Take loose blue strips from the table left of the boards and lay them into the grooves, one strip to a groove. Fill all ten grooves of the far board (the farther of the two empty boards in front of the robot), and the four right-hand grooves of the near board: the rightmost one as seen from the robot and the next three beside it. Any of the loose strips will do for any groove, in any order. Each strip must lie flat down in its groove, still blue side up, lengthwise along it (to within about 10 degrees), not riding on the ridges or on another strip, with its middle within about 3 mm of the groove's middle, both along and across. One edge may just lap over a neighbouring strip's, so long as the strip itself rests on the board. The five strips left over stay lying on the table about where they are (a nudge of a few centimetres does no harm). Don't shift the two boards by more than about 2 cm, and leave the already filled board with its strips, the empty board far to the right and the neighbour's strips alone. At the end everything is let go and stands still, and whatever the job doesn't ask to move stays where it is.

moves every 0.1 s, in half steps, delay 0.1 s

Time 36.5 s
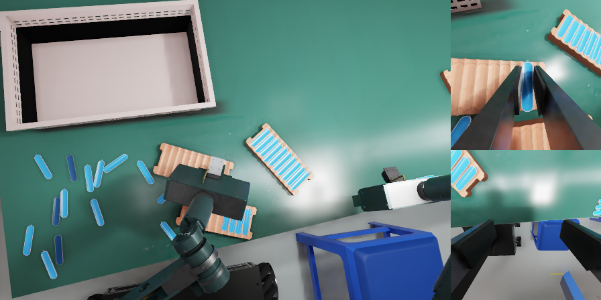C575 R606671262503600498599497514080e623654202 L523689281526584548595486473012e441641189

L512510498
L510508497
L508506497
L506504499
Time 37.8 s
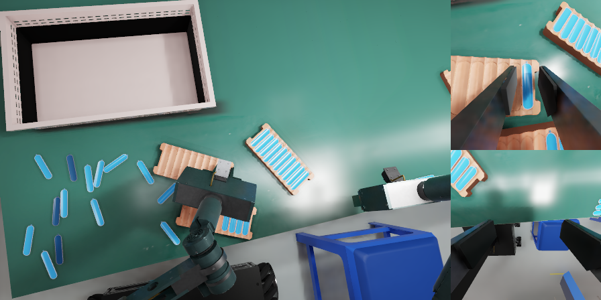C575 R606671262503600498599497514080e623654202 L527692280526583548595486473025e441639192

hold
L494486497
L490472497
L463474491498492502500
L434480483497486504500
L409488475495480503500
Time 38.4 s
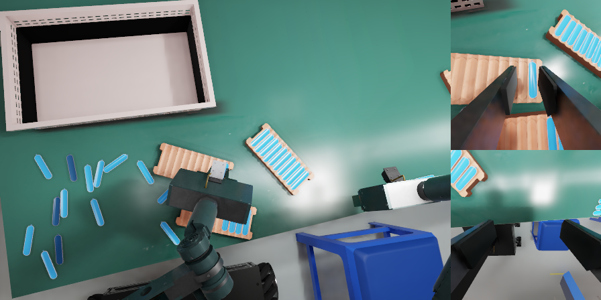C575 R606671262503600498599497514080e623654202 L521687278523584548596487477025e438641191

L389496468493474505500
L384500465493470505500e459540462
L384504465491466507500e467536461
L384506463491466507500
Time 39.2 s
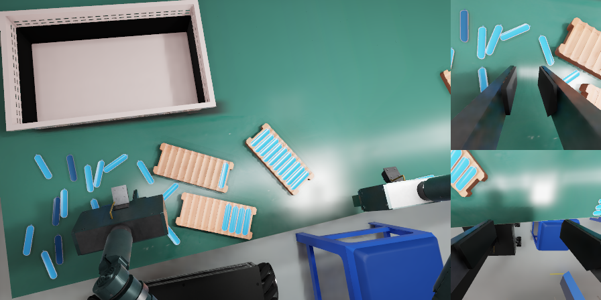C575 R606671262503600498599497514080e623654202 L471686264493590542597496524025e420653179

L422528477495484503500
L448530482497490504500
L471530490498494502500
L488524496502498500500
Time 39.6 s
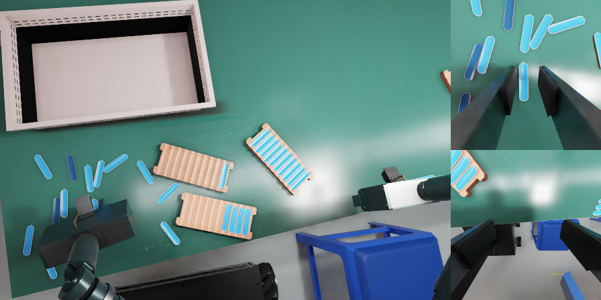C575 R606671262503600498599497514080e623654202 L457692260487591538594499534025e413657173

L498518498
L498512498e508508487
Le509506491
hold
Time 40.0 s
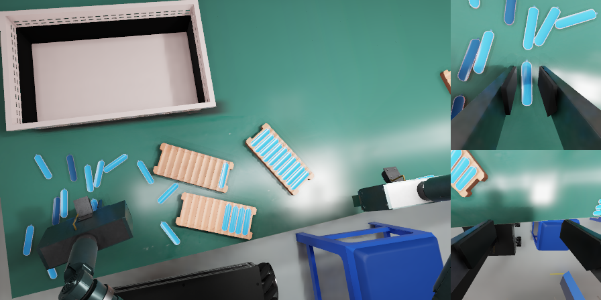C575 R606671262503600498599497514080e623654202 L456695260486591540594499534025e412658171

hold
hold
L500506500502498500500
L498512500
L498514498
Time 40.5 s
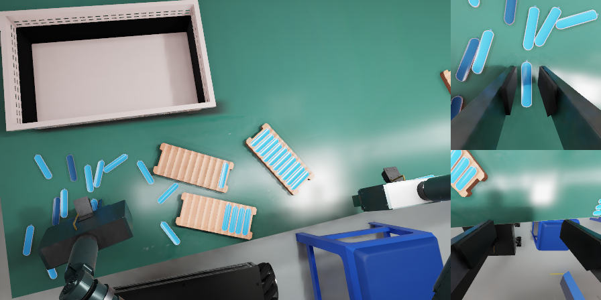C575 R606671262503600498599497514080e623654202 L456696260486590540594499535025e413658170

L500512498
L500506498500498500495
L500502500500498500495
L500502500500500500494
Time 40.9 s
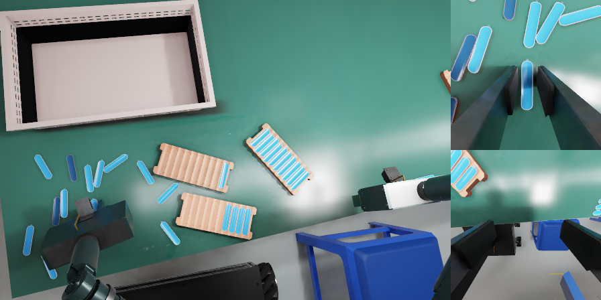C575 R606671262503600498599497514080e623654202 L455697260485590541593499536021e413658169

L500500500500500500494
L500500500500500500494
L500502500500500500494
L500500500500500500495
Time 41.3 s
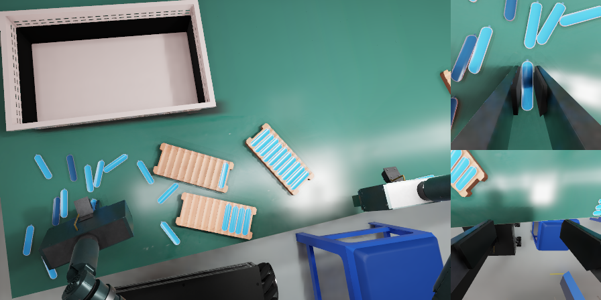C575 R606671262503600498599497514080e623654202 L455697260485590541593499536014e413658169

L500500500500500500495
L500500500500500500495
L500500500500500500495
L502484500500500500507
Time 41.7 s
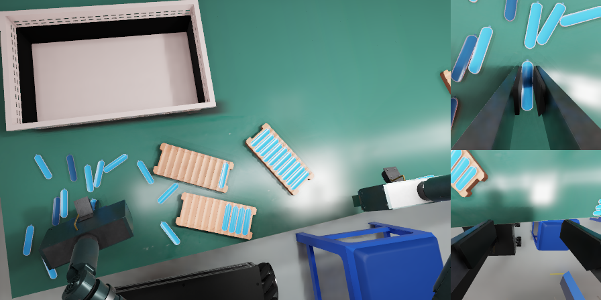C575 R606671262503600498599497514080e623654202 L455697260485590541593499536012e413658170

L504466501
L529456512500508500500
L559444523501516496500
L594462536501526492500
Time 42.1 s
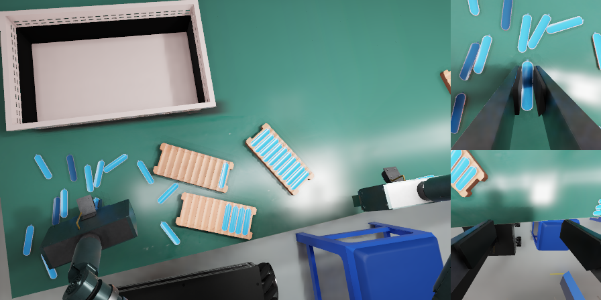C575 R606671262503600498599497514080e623654202 L460690261487591541595499533012e416656173

L619482545501534492500
L627490546501538492500
L627494546501542490500
L625496546501540490500
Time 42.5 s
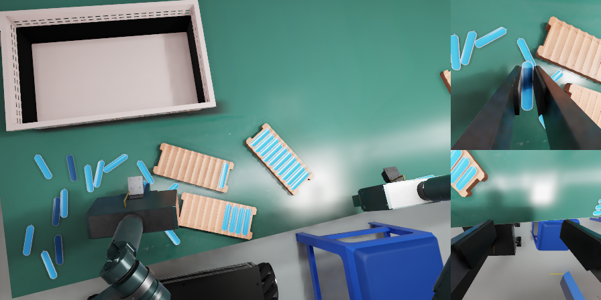C575 R606671262503600498599497514080e623654202 L486687270505591542600492505012e425650183

L622496548501538490500
L611500542501530492500e543444551
L596502538501522496500e544440547
L565510525500514498500
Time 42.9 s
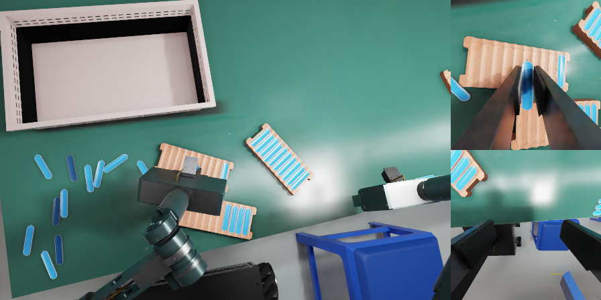C575 R606671262503600498599497514080e623654202 L512687279522589539597485479012e435640192

L540516516500506498500
L527516506
L516512498
L512510498
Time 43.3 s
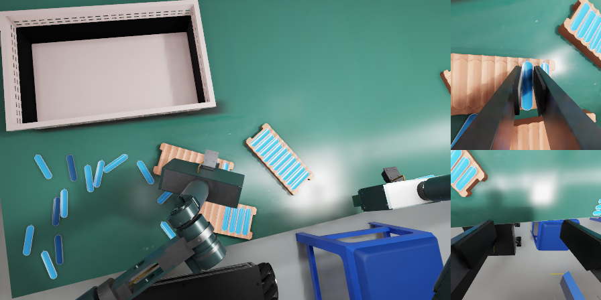C575 R606671262503600498599497514080e623654202 L521691282525589537595484475012e440634196

L508508499
L506506499
L506504499
hold
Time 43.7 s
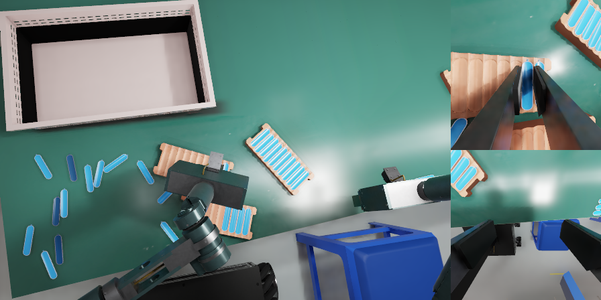C575 R606671262503600498599497514080e623654202 L523693281525589537595484474012e440633197

hold
hold
hold
L498498500500500502514
L500498500500502500512
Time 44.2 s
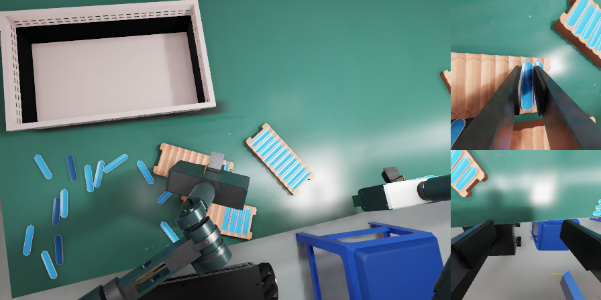C575 R606671262503600498599497514080e623654202 L523693281525589537595484474018e440632198

hold
hold
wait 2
L496486499
L492474501500502502500
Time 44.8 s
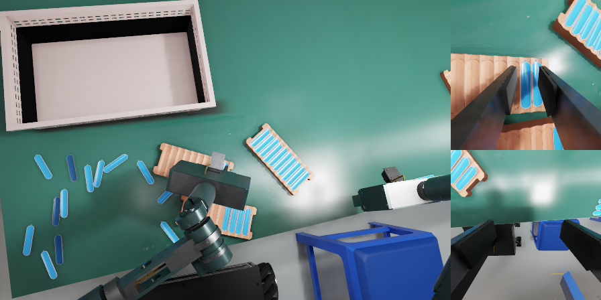C575 R606671262503600498599497514080e623654202 L524692281526589537595484474025e439632198

L463472505502510502500
L438474507504516503500
L407488513503524507500e426520497
L391494513505534509500e416518496
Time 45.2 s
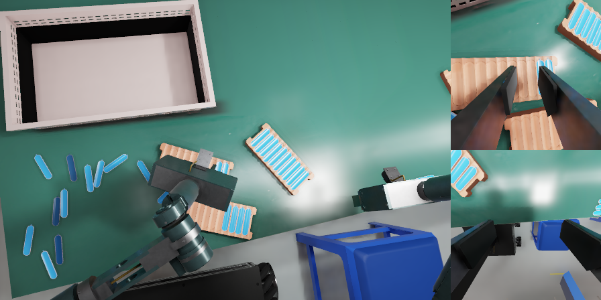C575 R606671262503600498599497514080e623654202 L514687282527589536592487464025e430633199

L383498514505538509500
L381502513505542509500
L379504515505540509500
L381506513505538511500e427498490
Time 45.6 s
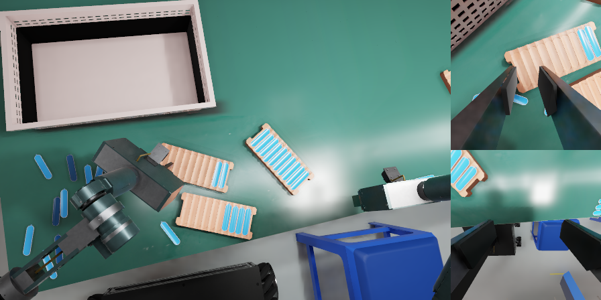C575 R606671262503600498599497514080e623654202 L489687284531590529577494436025e411635199

L400514510505528509500e450506485
L420524509503518505500
L449530503500512502500
L475528503
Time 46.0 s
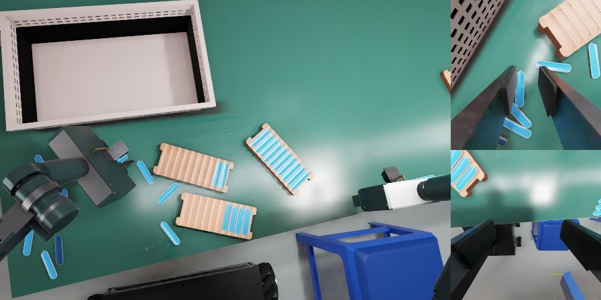C575 R606671262503600498599497514080e623654202 L470690286532591526562500422025e400634197

L488524500502502498500
L496518499
L500510500
L500502500
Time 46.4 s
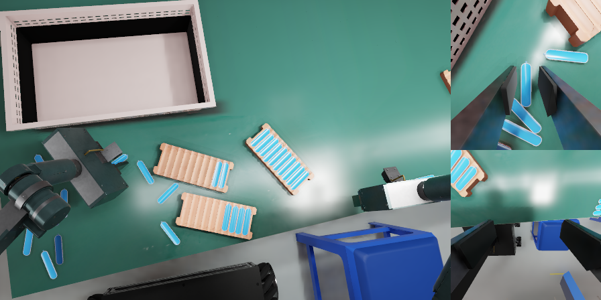C575 R606671262503600498599497514080e623654202 L467695286533591526561500421025e398636195

hold
hold
L498506500
L496512499
L498512500
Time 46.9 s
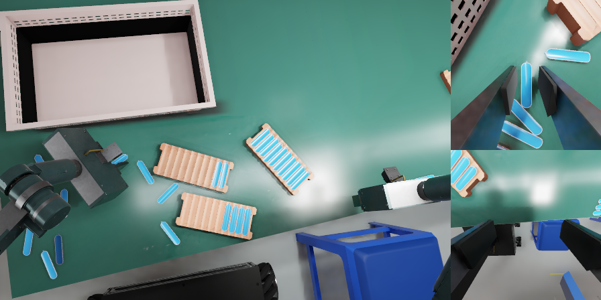C575 R606671262503600498599497514080e623654202 L468695286534591526561500421025e398636195

L500510500
L500506500500500498495
L500502500500500498495
L500502498500500500494
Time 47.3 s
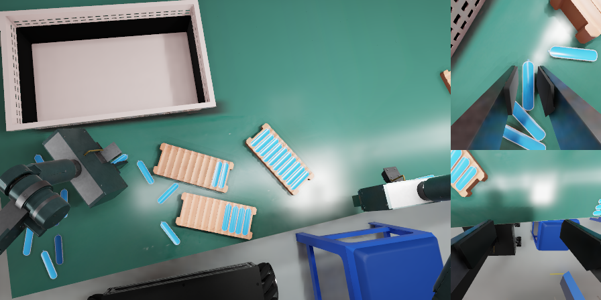C575 R606671262503600498599497514080e623654202 L467697287534590526561500421021e398636195

L500500498500500500494
L498500500500500500494
L500500500500500500494
L500500500500500500495
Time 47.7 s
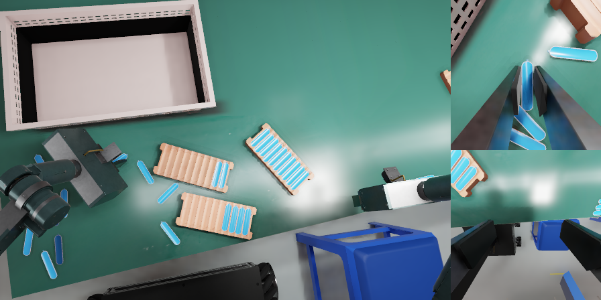C575 R606671262503600498599497514080e623654202 L467697287534590527561500421013e398636194

L500500500500500500495
L500500500500500500495
L500500500500500500495
L502484500500498500507
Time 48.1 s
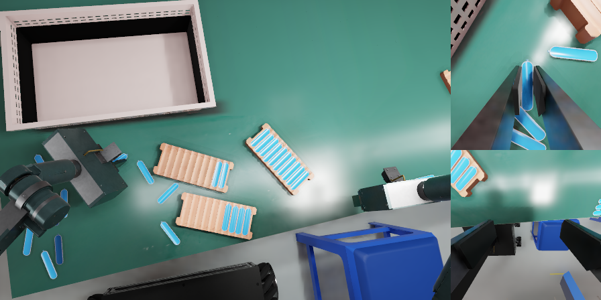C575 R606671262503600498599497514080e623654202 L467697287534590527561500421012e398636195

L504466501
L531454498500490500500
L557444498500480498500
L594462495499466494500
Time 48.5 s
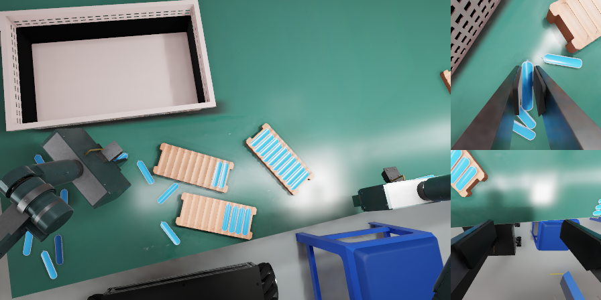C575 R606671262503600498599497514080e623654202 L470690286532591528567499426012e401636196

L620484493495454491500
L635496489495452491500
L633500489495452493500
L621502487495462493500
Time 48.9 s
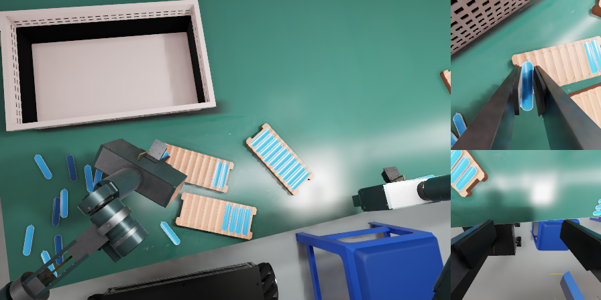C575 R606671262503600498599497514080e623654202 L495686285525590536589493454012e420637197

L607504489497470493500
L574512492498482498500
L547520495498492500500
L529518496
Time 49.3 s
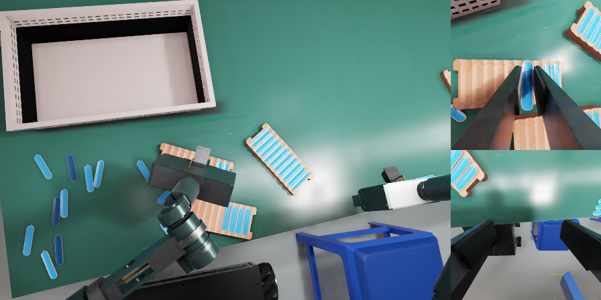C575 R606671262503600498599497514080e623654202 L515688283521590538596489473012e438635197

L519514495
L513512496
L510508497
L508504497
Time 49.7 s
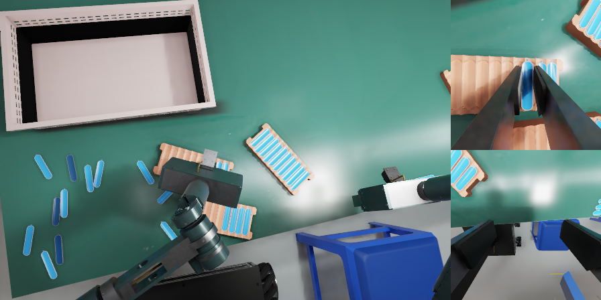C575 R606671262503600498599497514080e623654202 L519692283521590538596489474012e440633197

L506502499
hold
hold
hold
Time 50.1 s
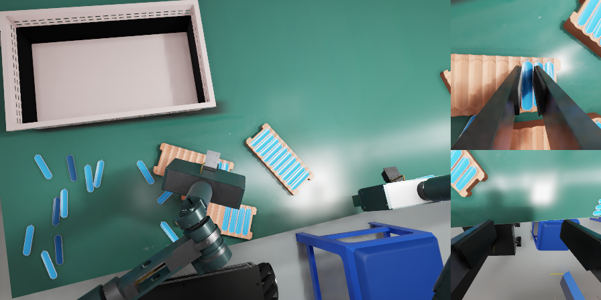C575 R606671262503600498599497514080e623654202 L520692282520590538596489474012e440632198

hold
L500500500500500500514
L500500500500500500512
hold
hold
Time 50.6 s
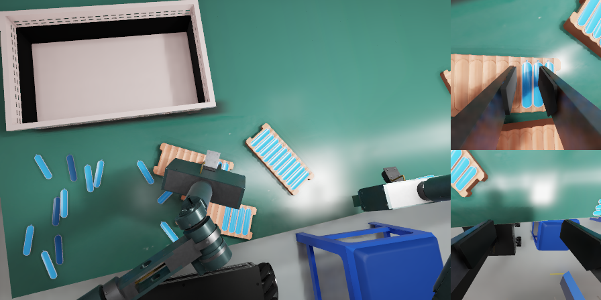C575 R606671262503600498599497514080e623654202 L520692282520590538596489474025e440632198

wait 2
L494486501
L488472500
L457472504502494500500
L425478503502488502500
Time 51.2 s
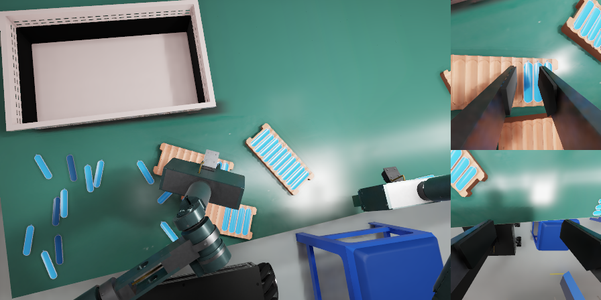C575 R606671262503600498599497514080e623654202 L516687282520590539596490475025e436633198

L396488503499482504500
L378496505499478504500
L372500504499476506500e441534477
L370502504499472506500e447530474
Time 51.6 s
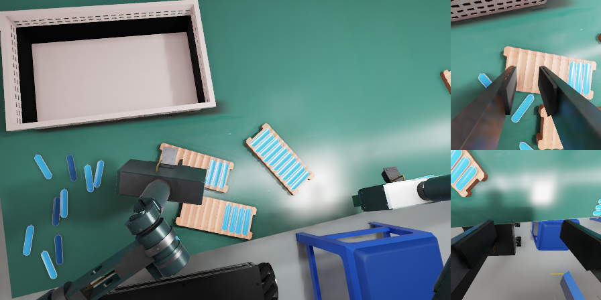C575 R606671262503600498599497514080e623654202 L494686283511591541599493489025e424638196

L372504502497472504500
L370504504497472506500
L370504504499474506500
L372506502499476504500
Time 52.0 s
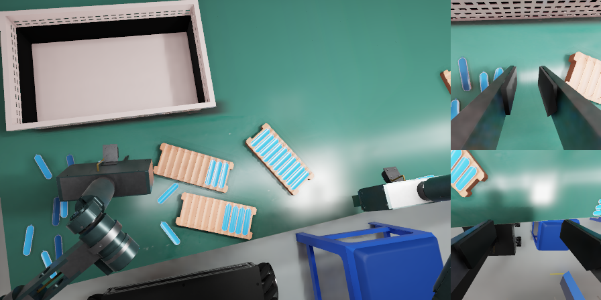C575 R606671262503600498599497514080e623654202 L466686284499591541599497510025e413642192

L391516503499480504500
L411524501499486504500
L443530500500492502500
L470532500
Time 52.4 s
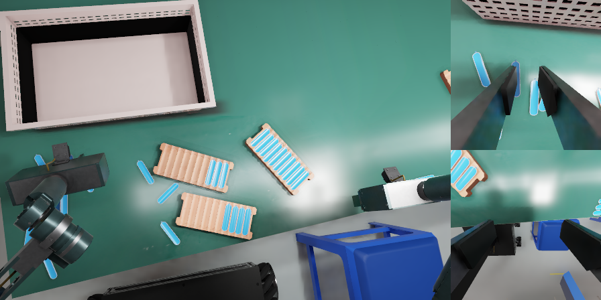C575 R606671262503600498599497514080e623654202 L444690285491591540597499523025e403644188

L486526498502498500500
L496518497504498503500e506514485
L500510498
L502504498
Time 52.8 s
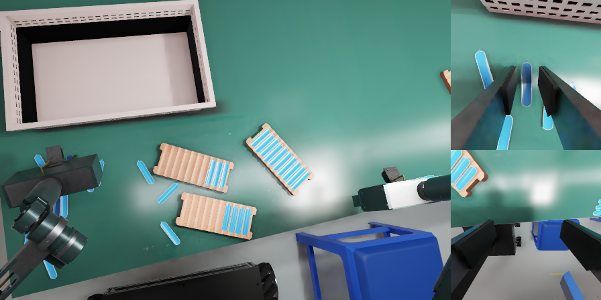C575 R606671262503600498599497514080e623654202 L441695285489590542597500525025e401646185

hold
hold
L498508498
L496514497
L496512497
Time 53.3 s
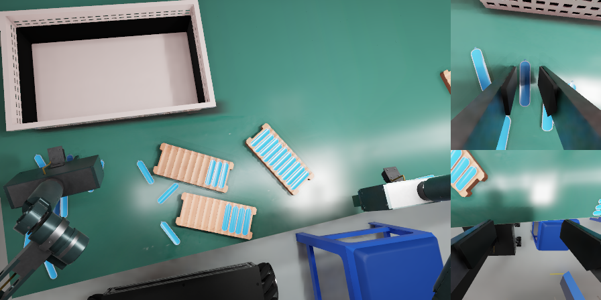C575 R606671262503600498599497514080e623654202 L442696284490590542597499525025e402647185

L498510500
L500506500500500500495
L500502500500500500495
L500502500500500500494
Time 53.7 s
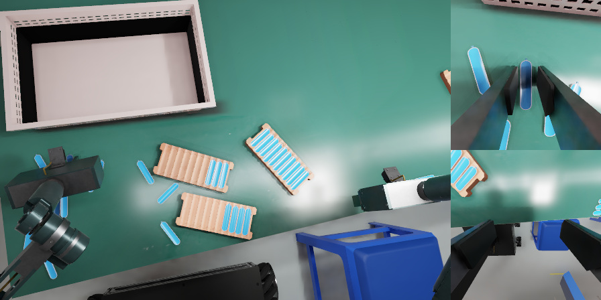C575 R606671262503600498599497514080e623654202 L441697285489590542597500525021e402647184

L500500500500500500495
L500500498500500500494
L500502500500500500494
L500500500500500500495
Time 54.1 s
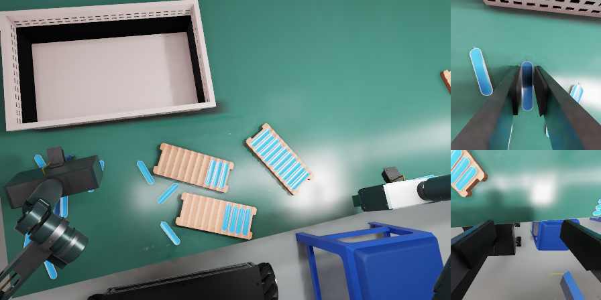C575 R606671262503600498599497514080e623654202 L440697285489590542597500525014e402647184

L500500500500500500495
L500500500500500500495
L502500500500500500495
L500500500500500500507
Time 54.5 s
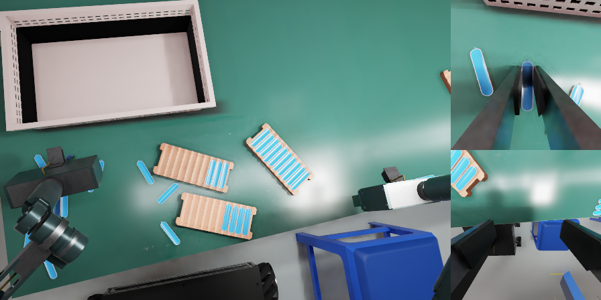C575 R606671262503600498599497514080e623654202 L440697285489590542597500525012e402647184

L500486500
L502472500
L524456501500506498500
L546444503500510498500
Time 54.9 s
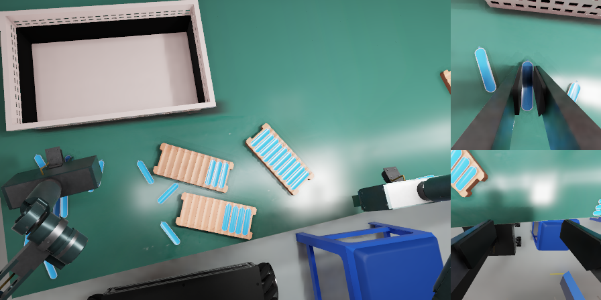C575 R606671262503600498599497514080e623654202 L441694284489591541597500525012e402647185

L581460501500516498500
L611480502501522496500
L623490501501526496500
L623492501501528496500
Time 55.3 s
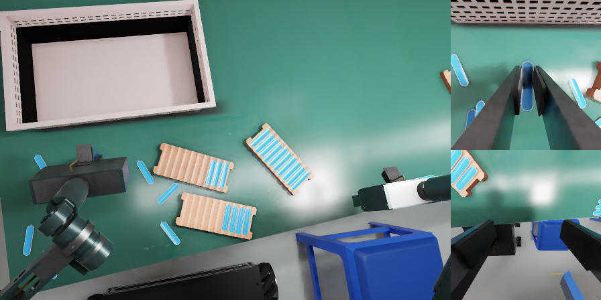C575 R606671262503600498599497514080e623654202 L460687284497591542599498511012e410644190

L623496501501528496500
L623498501501530496500
L623498499501528496500
L621498499501524496500
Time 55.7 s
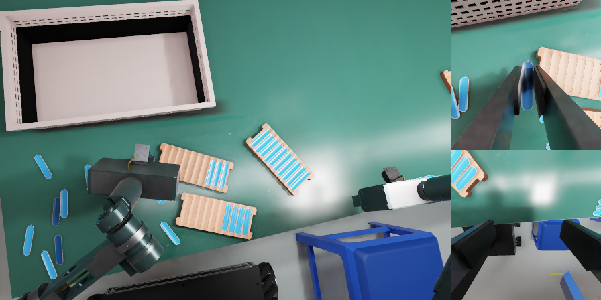C575 R606671262503600498599497514080e623654202 L487687284510590541599495489012e422640194

L605502501500520498500
L589502501500514498500
L563510499500508498500
L540518500500506500500
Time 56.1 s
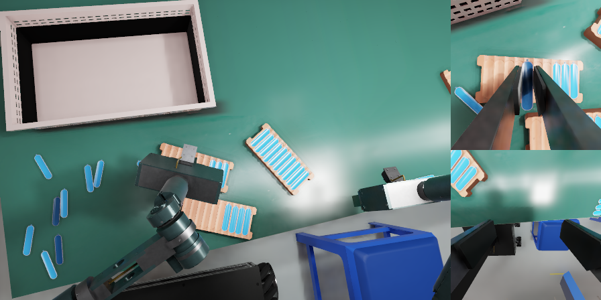C575 R606671262503600498599497514080e623654202 L509688284517590540597492476012e434635197

L525516497
L517512496
L513510496
L510508497
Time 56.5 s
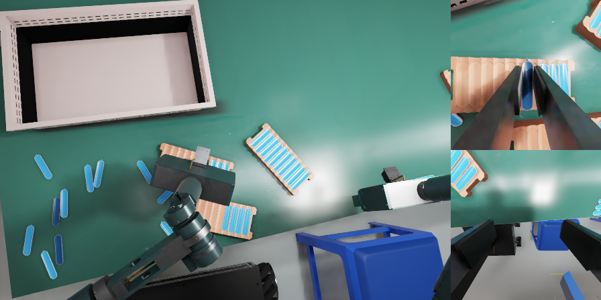C575 R606671262503600498599497514080e623654202 L514691284518590539596492474012e438633197

L508506497
L507504497
hold
hold
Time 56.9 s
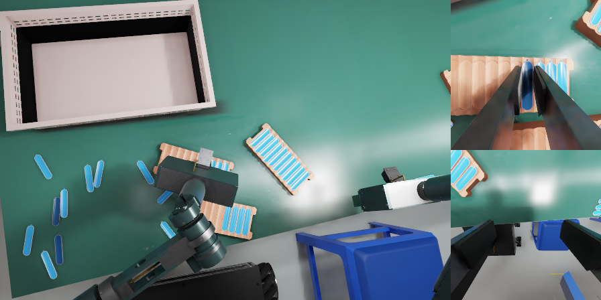C575 R606671262503600498599497514080e623654202 L516692283518590539596492474012e440633197

hold
hold
L500498500500500500514
L500498500500500500512
hold
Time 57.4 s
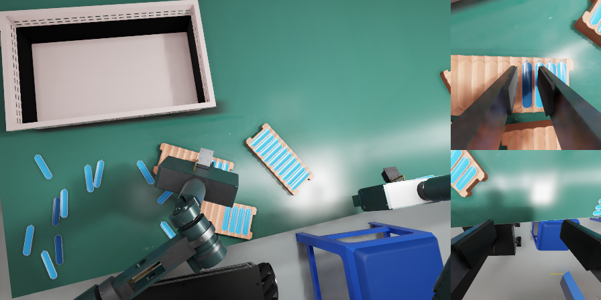C575 R606671262503600498599497514080e623654202 L516692283518590539596492474024e440633197

hold
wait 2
L498488500
L496476497500502500500
L478472485502516502500
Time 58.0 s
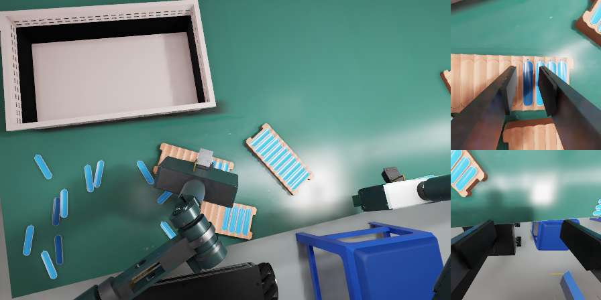C575 R606671262503600498599497514080e623654202 L515691283518590539596493473025e438634197

L460470470501528504500
L437488459501542506500
L428498449503554507500
L430510454503544507500
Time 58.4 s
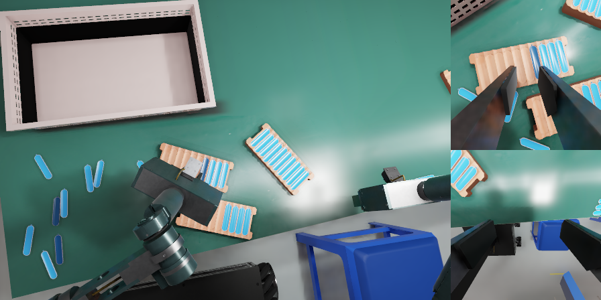C575 R606671262503600498599497514080e623654202 L504686274526591534582497443025e424639195

L439514461501534506500e444534466
L459520474499522504500e477534464
L480524483500508500500
L491520493502502498500
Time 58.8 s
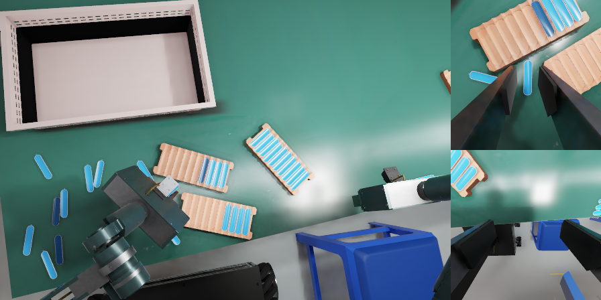C575 R606671262503600498599497514080e623654202 L495689268529591529572500430025e414644191

L498518498503500496500
L498510498e508516483
L498504498e512512488
hold
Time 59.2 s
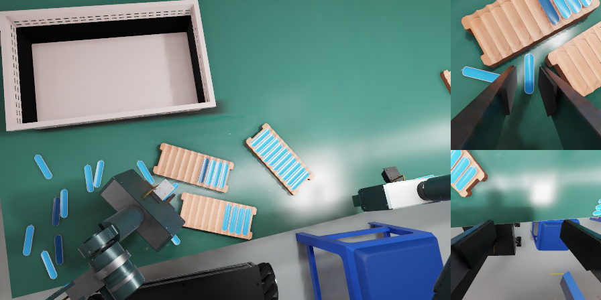C575 R606671262503600498599497514080e623654202 L494693267530591530571500430025e413647187

hold
hold
L502502502
L502504502
L502514502
